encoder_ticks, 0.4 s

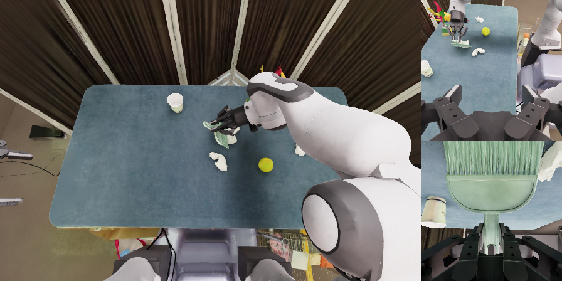R joints -7 29 12 -113 61 118 0, 571 -35 133, -9 82 -56, -99 -10 0, 21. L joints 1 -36 38 -130 -21 81 68, 292 378 439, 10 -71 -70, -99 -14 0, 85. Camera 224 -16 849, 37 -1 -93, 1 -100 1
1968,2379,2182,766,2742,3395,2054,21,2063,1644,2486,573,1813,2973,2820,85

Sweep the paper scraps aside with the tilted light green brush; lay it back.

1955,2380,2173,769,2731,3378,2047,0,2063,1644,2486,573,1813,2973,2820,85
